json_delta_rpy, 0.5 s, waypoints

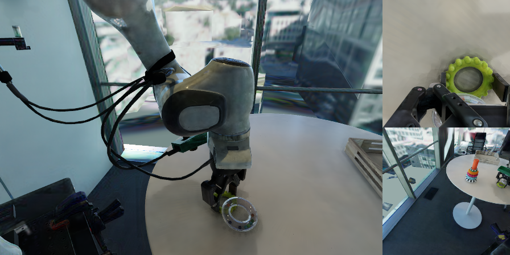R 490 -172 9, 0 0 -100, 100 9 0, 64. Camera 204 -418 428, 53 70 -48, 78 -62 -3

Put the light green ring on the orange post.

{"arm": {"position": {"x": 4.0, "y": 33.2, "z": 34.8}, "rotation": {"roll": 0.0, "pitch": 0.1, "yaw": 0.0}, "grip": 0.27}}
